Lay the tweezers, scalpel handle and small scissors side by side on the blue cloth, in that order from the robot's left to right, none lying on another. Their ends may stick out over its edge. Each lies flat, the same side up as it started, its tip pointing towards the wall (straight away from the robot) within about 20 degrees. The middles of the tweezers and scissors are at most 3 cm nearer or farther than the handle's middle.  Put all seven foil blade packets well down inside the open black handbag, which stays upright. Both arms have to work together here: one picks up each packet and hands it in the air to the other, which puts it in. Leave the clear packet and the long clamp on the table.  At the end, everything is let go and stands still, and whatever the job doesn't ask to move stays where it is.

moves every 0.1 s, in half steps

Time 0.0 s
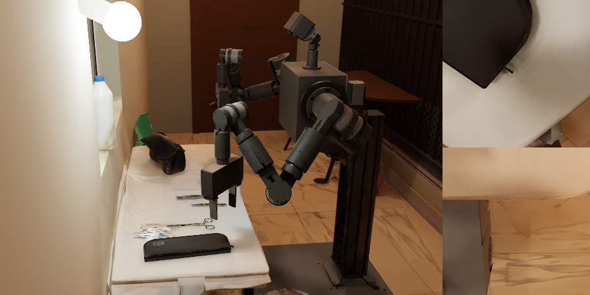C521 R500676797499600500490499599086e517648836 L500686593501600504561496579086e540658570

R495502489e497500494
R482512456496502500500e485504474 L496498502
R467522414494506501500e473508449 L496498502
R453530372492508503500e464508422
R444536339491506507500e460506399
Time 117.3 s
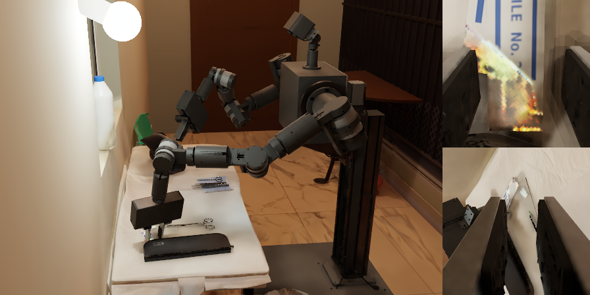C521 R458656680458566438532575558011e509649776 L443713598483595525586502550035e524637581

hold
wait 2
L500502502
L500504500
hold
L500502500
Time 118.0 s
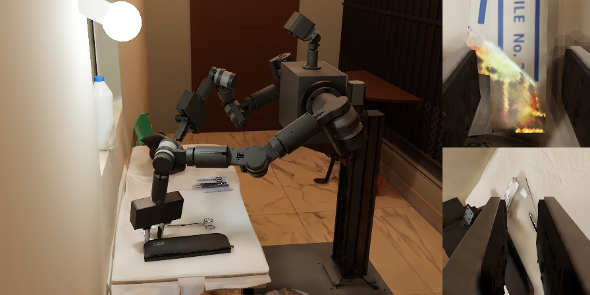C521 R458656680458566438532575558011e509649776 L443713598483595525586502550035e523637581

L500504500
L500506500
L500500500
L500500500
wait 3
R500500500500500500519 L500502500500500500495
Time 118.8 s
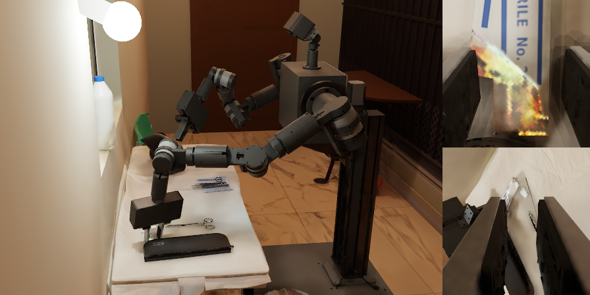C521 R458656680458566438532575558018e509649776 L442713598483595525586503550034e523636581

R500500500500500500519 L500502500500500500495
R500500500500500500506 L500502500500500500494
L500500500500500500494
L500500500500500500494
L500502500500500500494
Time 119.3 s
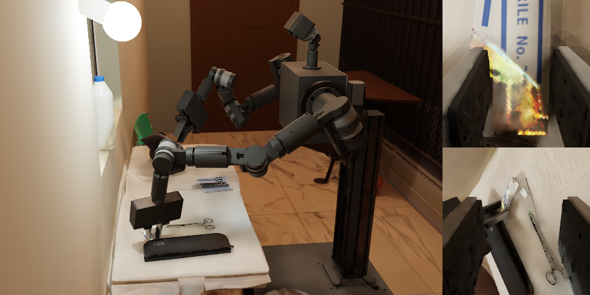C521 R458656680458566438532575558030e509649776 L442713598483595525586503550024e523636581

L500500500500500500494
L500500500500500500494
L500500500500500500495
L501474506500500500495
L503448512500500500507
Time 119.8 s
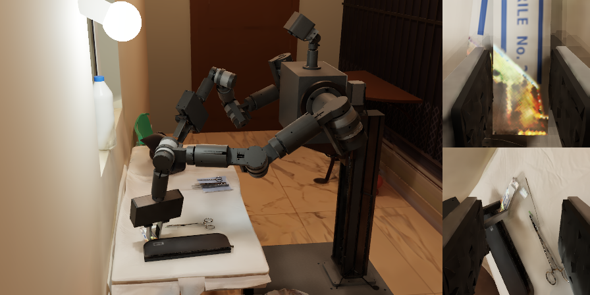C521 R458656680458566438532575558030e509649776 L443710599483595525587502550024e523636582

L513440546509492491500
L524442579520484482500
L524440595522482478500
L524440595522482478500
L524438595522482478500
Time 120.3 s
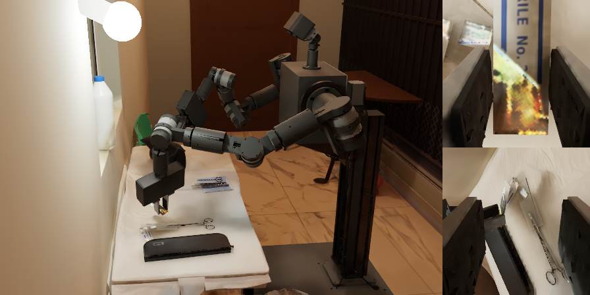C521 R458656680458566438532575558030e509649776 L449695620494592539576479562024e520631586

L526440593522482478500
L526438595522482478500
L526440595522482478500
L524438595522482480500
L524440593522482480500
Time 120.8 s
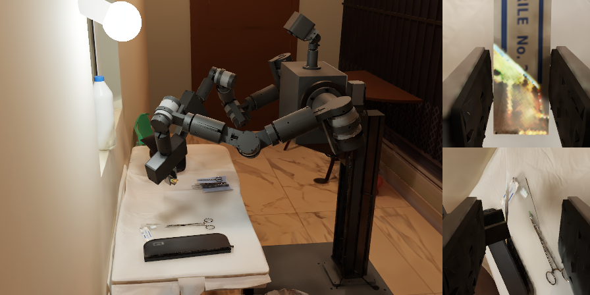C521 R458656680458566438532575558030e509649776 L455678644502582557557452567024e519629593

L526442593524482478500
L526440593524482478500e499522530
L526440593522482478500e501526532
L526442593522482480500
L525446573513492489500
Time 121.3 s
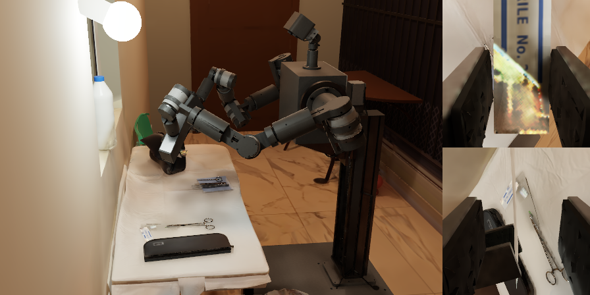C521 R458656680458566438532575558030e509649776 L462662670506567574534429562023e519634599

L525450551
L519460534
L515472526
L509486513
L502496502
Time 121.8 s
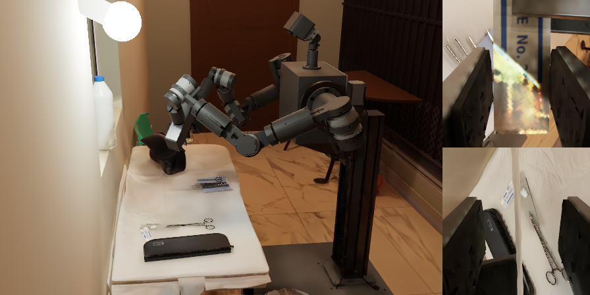C521 R458656680458566438532575558030e509649776 L466655676506567574534429562023e518634602

hold
hold
R500500500500500500470
R500500500500500500470
R500500500500500500492
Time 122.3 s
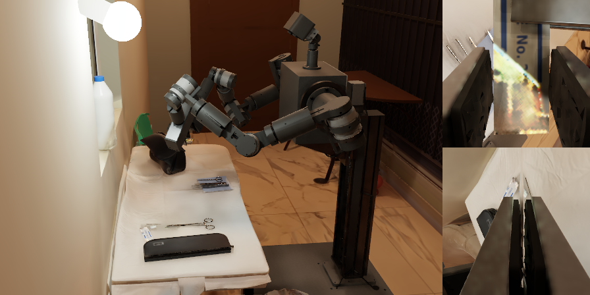C521 R458656680458566438532575558001e509649776 L466655676506567574534429562024e518634602

hold
hold
hold
L500500500500500500517
L500498500500500500517
L493478489500500500506
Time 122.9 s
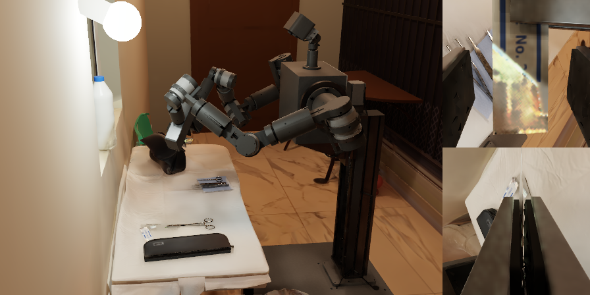C521 R458656680458566438532575558001e509649776 L465655676506567574534429562040e518633602

L486460476
L490470483
L496490496
hold
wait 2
R492506523500504498500e499506512
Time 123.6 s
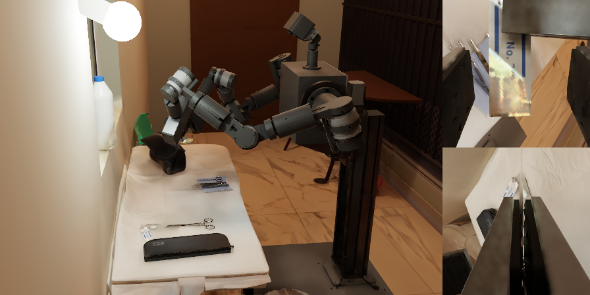C521 R458656681458566438532575558001e509649778 L463649673506567574534429562040e517627602

R473522588503516490500e496518542
R454544668510530481500e496530580
R453558734515542475500e499536608
R469558774515548473500e511538628
R494552785517548476500e523534631
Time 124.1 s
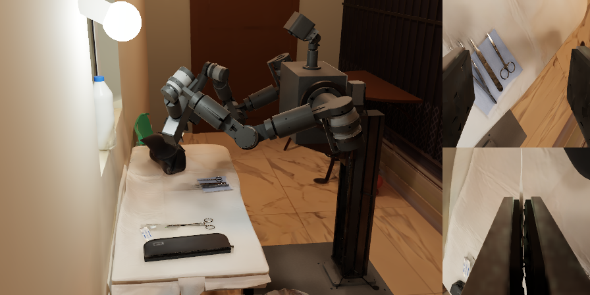C521 R449667734454580460563561549001e510656800 L463649673506567574534429562040e517627602

R517540765518544480500e530526620
R528528712516536486500e530516596
R525514629511524493500e522508561
R511506549504510498500e510502523
R501502510
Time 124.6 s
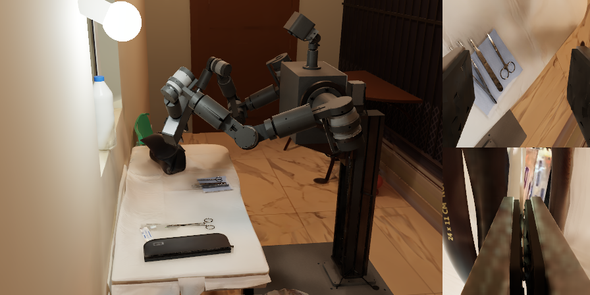C521 R454673772455587478578550538001e515660818 L463649673506567574534429562040e517627602

hold
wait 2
R493510493e500502498
R470540479498500498500e505510492
R445578466496500496500e513522487
R435608463e520528484
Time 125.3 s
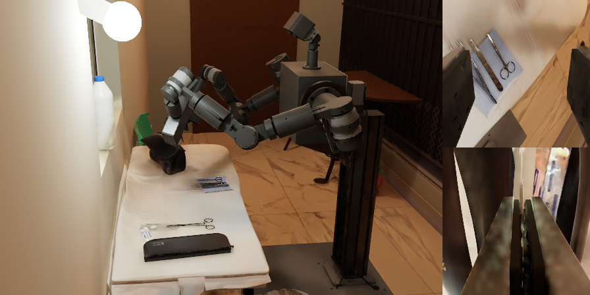C521 R445684767456587477579550537001e517662817 L463649673506567574534429562040e517627602

R439620471502500500500e522530484
R452608483e520526486
R471572491502500502500e515518492
R490530497e506508497
R498506498
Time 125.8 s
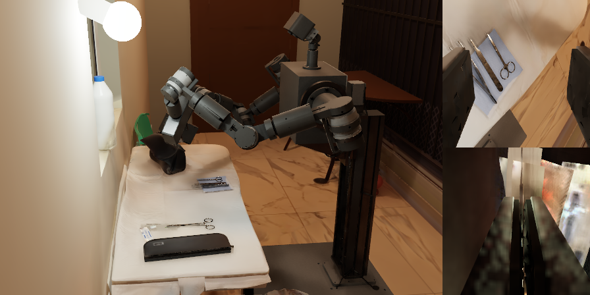C521 R437703764455587478578550537001e521667814 L463649673506567574534429562040e517627602

hold
hold
hold
R500498500500500500514
R500498500500500500510
R502498500
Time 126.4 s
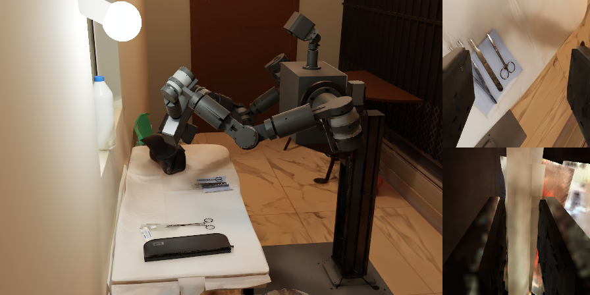C521 R437703764455587478578550537012e520667815 L463649673506567574534429562040e517627602

R502498500
R523456512
R544414523
R549400527
R550400525
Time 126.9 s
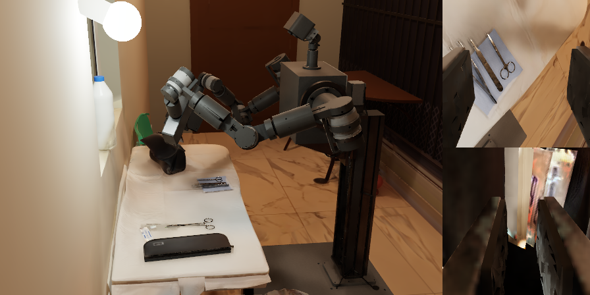C521 R446686767455587478578550538011e519665817 L463649673506567574534429562040e517627602

R529442515
R508484505
hold
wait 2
L496504496e500502498
L486516484497500508500e501504492
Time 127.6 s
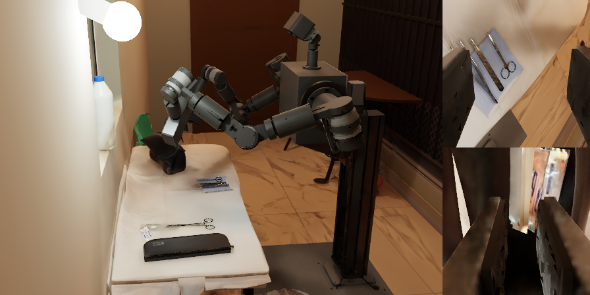C521 R448681769455586478578551538011e517662818 L463650672505568573535430562040e517627601

L471530469492502515500e501504486
L459544449490502519500e502502480
L449554434485504525500e502502476
L444564420481506528500e503500472
L441570405479508530500e505500468
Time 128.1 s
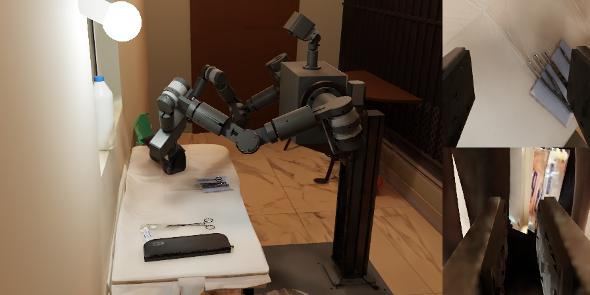C521 R448681769455586478578551538011e517662818 L451663656493576564553448567040e518628595

L443574392475512530500e505500468
L448574384471512529500e505500468
L454568381471514527500e508502467
L462564377469516523500e507498471
L470558382470514519500e507500473
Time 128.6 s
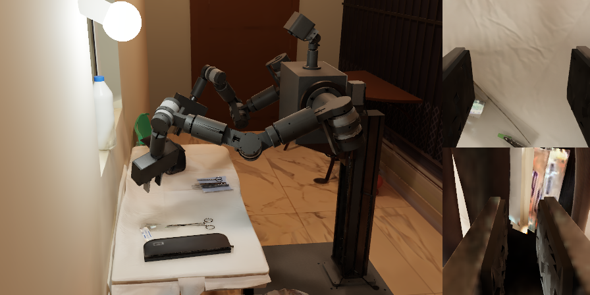C521 R448681769455586478578551538011e517662818 L439682625480587545572482567040e520628587

L477548393472514517500e509502475
L483538410476514514500e506502479
L491528433483510508500e506500485
L496516459489506505500e503500490
L498506484e500500496
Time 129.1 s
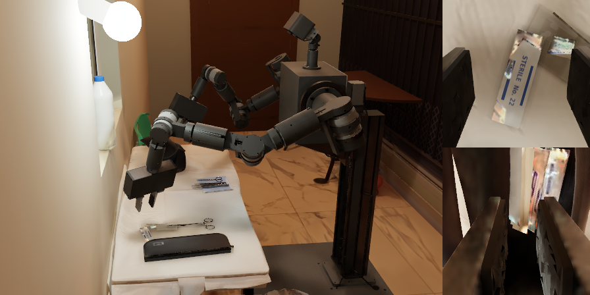C521 R448681769455586478578551538011e517662818 L436689607475591532579500561040e521629583

hold
hold
hold
hold
R494494463500494504500e494498483
R488474368496482518500e480496440
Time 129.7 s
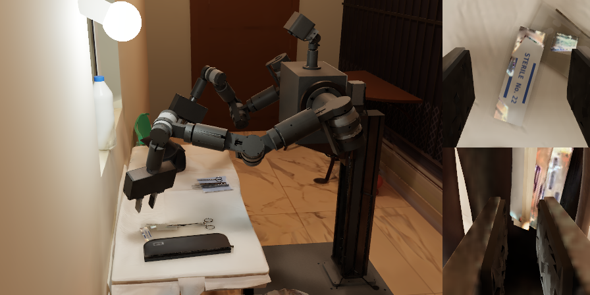C521 R447680762453585477575552540011e516662814 L436690607476592532579500561040e521629583

R499442255489466533500e473490391
R535410180481452544500e477482359
R533438302489470527500e489486412
R560430311487470527500e495482413
R592408272482462534500e503476396
